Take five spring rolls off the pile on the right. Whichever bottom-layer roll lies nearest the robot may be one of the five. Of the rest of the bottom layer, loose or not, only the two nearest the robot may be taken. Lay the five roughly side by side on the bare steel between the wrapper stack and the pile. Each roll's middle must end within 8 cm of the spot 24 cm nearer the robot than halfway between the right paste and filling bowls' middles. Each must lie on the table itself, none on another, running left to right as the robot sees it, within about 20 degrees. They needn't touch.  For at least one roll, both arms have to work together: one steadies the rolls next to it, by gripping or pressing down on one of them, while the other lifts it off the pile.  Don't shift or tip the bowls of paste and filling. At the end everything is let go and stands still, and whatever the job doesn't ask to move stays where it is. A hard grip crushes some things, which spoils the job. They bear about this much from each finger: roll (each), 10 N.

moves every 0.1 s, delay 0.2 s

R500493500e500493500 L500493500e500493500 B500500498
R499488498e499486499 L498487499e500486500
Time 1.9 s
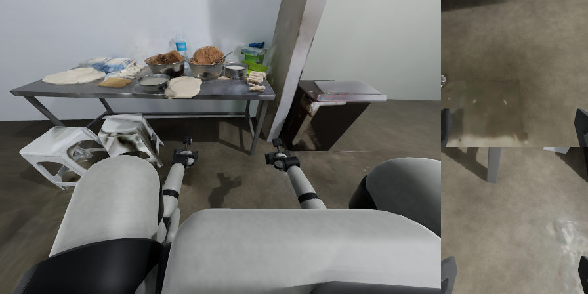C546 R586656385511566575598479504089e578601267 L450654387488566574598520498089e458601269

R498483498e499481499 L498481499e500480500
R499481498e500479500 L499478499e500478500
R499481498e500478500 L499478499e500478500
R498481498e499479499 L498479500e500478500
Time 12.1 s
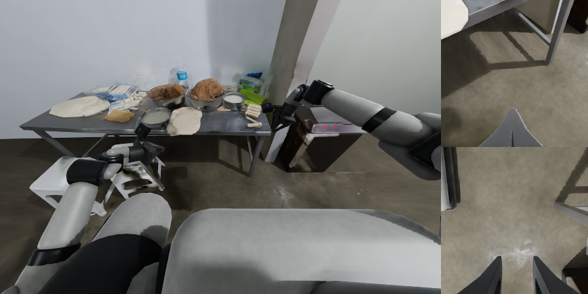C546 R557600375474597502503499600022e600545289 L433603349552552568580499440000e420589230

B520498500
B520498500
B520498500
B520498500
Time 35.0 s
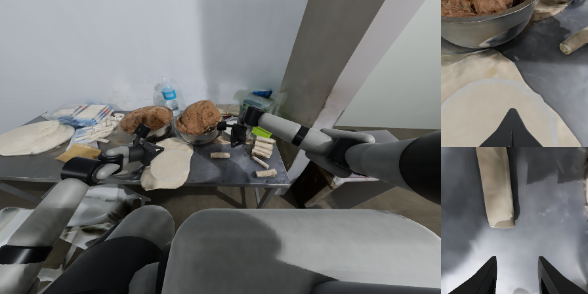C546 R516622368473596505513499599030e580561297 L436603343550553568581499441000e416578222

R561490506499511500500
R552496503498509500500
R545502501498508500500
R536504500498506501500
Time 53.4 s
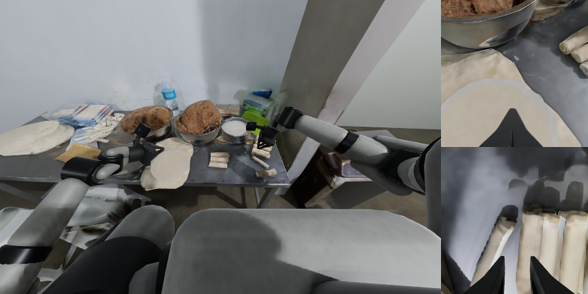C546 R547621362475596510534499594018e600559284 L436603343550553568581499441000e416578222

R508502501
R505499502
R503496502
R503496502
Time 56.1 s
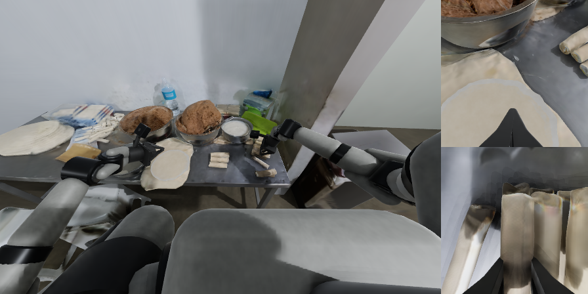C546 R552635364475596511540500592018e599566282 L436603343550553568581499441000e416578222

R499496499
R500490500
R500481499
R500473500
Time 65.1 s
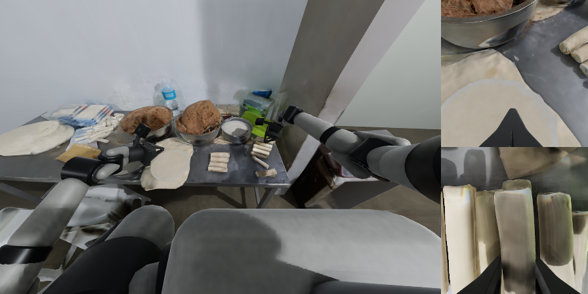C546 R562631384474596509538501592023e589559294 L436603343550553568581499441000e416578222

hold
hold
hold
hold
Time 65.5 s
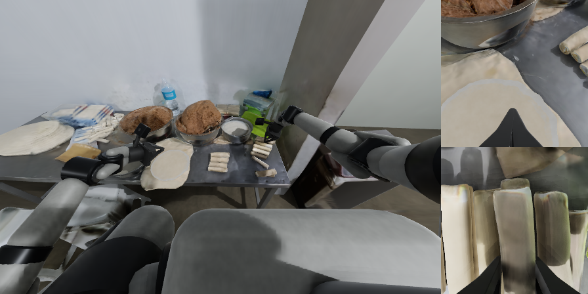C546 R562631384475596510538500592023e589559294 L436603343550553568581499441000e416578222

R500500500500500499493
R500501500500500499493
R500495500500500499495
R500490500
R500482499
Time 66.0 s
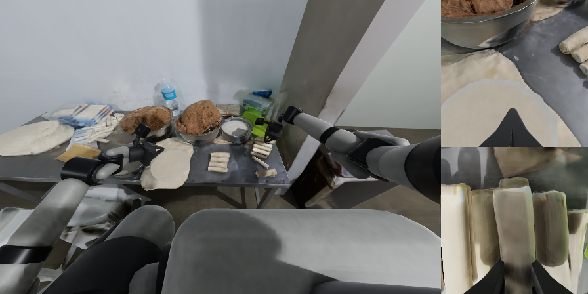C546 R562631385475596511538500592017e589559294 L436603343550553568581499441000e416578222

R500474499
R500474500
R500480499
R499491497
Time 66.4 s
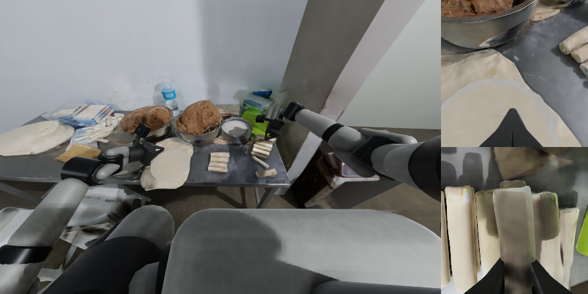C546 R562625385476596512539498592017e590557294 L436603343550553568581499441000e416578222

R499497496
R499498496
R499498496
R499498497
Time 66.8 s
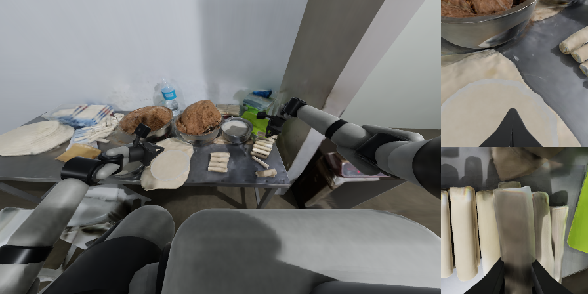C546 R562622385476596512539498592017e591556294 L436603343550553568581499441000e416578222

R499498497
R499498498
R500498499
hold
hold
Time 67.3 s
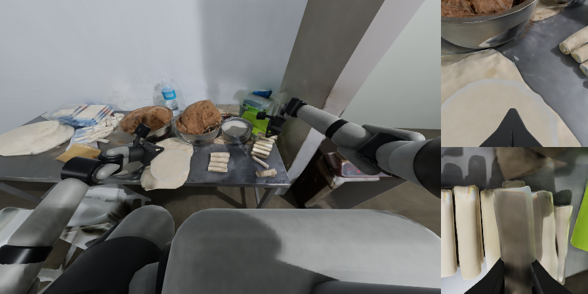C546 R562622385476596511539499592017e591555294 L436603343550553568581499441000e416578222

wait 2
R489497493500498500500
R477496487500497500500
R462495480500494500500
R455496474500492500500
R451498469501491500500
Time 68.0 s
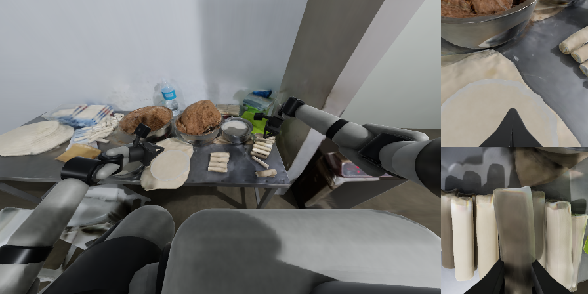C546 R556621380476597509535500594017e592555293 L436603343550553568581499441000e416578222

R451498468501492500500
R450501466501491500500
R449504465501491501500
R446505464501491501500
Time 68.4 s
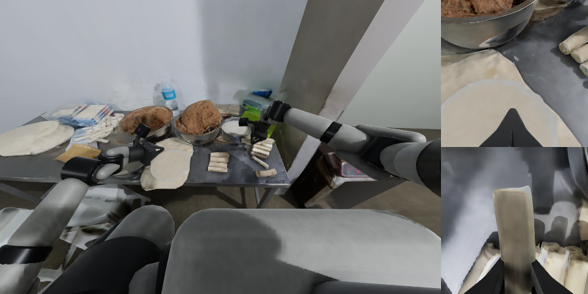C546 R536620367476597505523501597017e592556292 L436603343550553568581499441000e416578222

R446507463501491501500
R447509464501490501500
R449510466501491501500
R454514470501495501500
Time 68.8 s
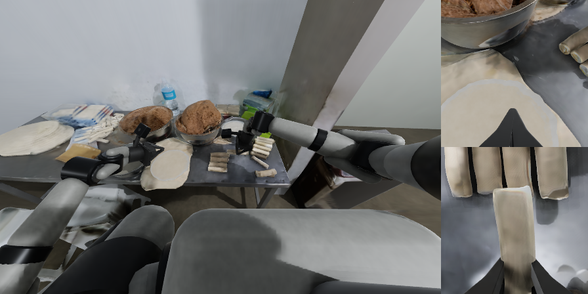C546 R516623352475597501510501599017e587559293 L436603343550553568581499441000e416578222

R457515473
R466518478
R471520481
R482521490
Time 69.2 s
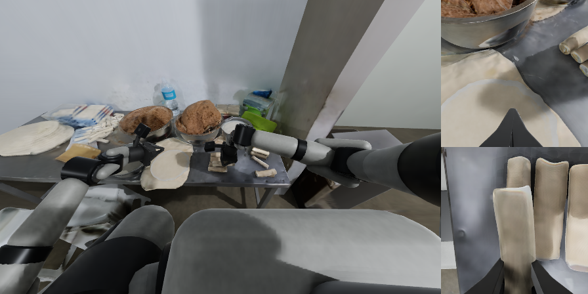C546 R499629339475597499504502600017e579566295 L436603343550553568581499441000e416578222

R488521493
R493515499
R495510500
R497504502502500501511
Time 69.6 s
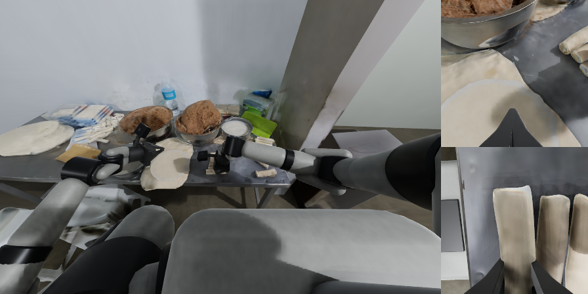C546 R493637334475597499504502600017e574572294 L436603343550553568581499441000e416578222

R497502502502500501511
R497501502502500500507
R498500502
R498500502
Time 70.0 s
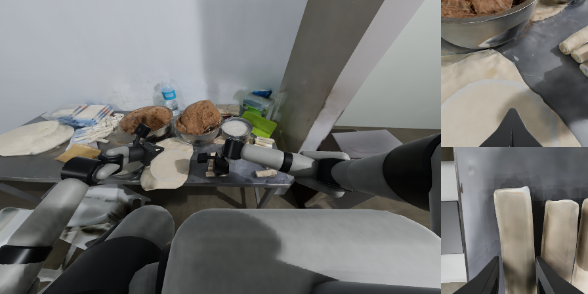C546 R493639334474597499504502600026e574574293 L436603343550553568581499441000e416578222

R498499503
R499499502
hold
hold
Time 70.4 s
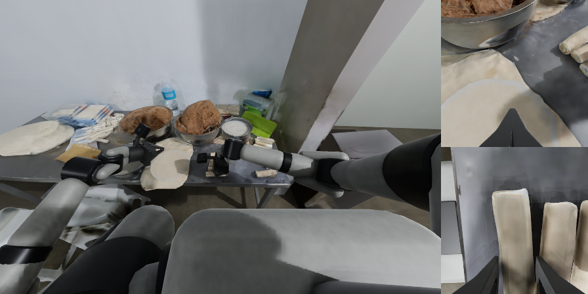C546 R492639334475597501504501600026e574574293 L436603343550553568581499441000e416578222

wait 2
R501489500
R503478499
R511464497
R521458497
R535460496
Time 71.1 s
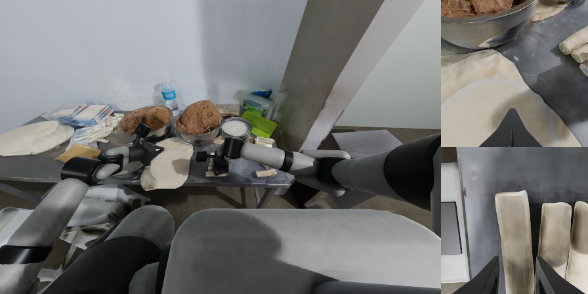C546 R492634334474597502504499600026e575572293 L436603343550553568581499441000e416578222

R543463496
R546471493
R544477493
R537484493
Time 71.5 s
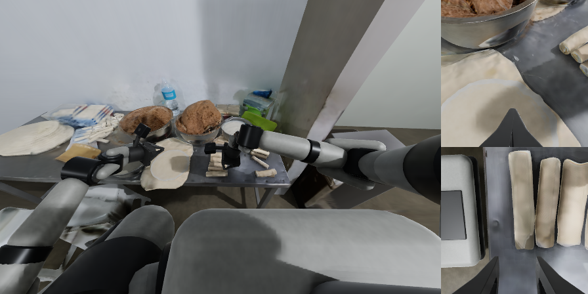C546 R504620332474596502503499600026e587562292 L436603343550553568581499441000e416578222

R532486494
R525489494e521477487
R520491495e517477489
R512493500
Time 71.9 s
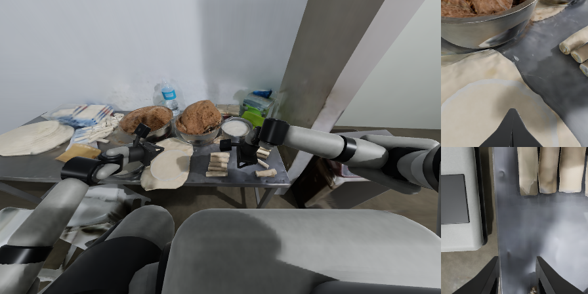C546 R518614329474597501504500600027e598555286 L436603343550553568581499441000e416578222

R504495500
R500496500
R499496500
R499496500
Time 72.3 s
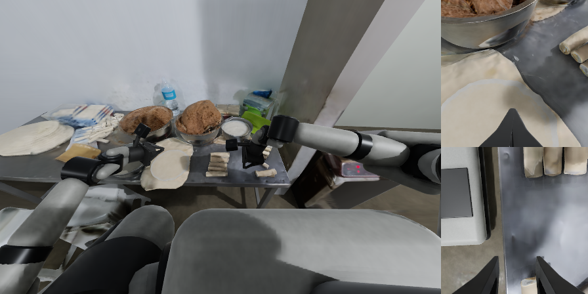C546 R522613328475597501505500600027e602551283 L436603343550553568581499441000e416578222

R499496500
R499497500
R500498500
hold
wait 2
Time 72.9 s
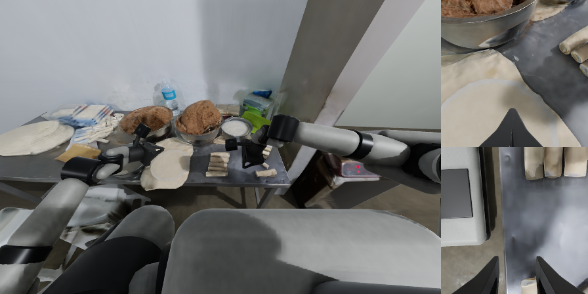C546 R522613328475597501504500600027e602550284 L436603343550553568581499441000e416578222

hold
hold
hold
hold
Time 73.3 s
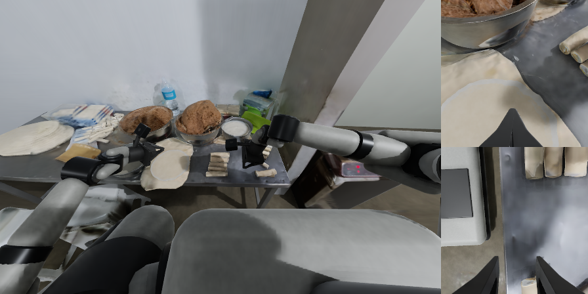C546 R522613328475597501504500600027e602550283 L436603343550553568581499441000e416578222

hold
hold
hold
hold
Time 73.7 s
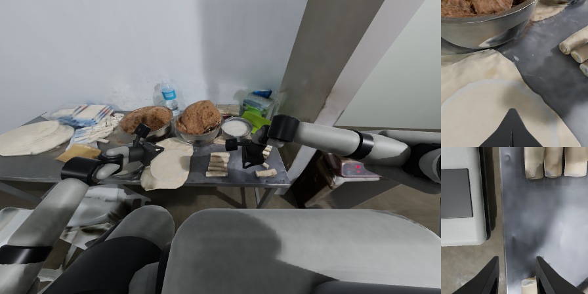C546 R522613328475597501504500600027e602550283 L436603343550553568581499441000e416578222

hold
hold
hold
hold
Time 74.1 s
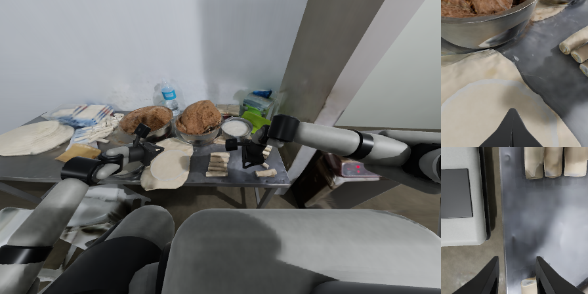C546 R522613328475597501504500600027e602550283 L436603343550553568581499441000e416578222

done
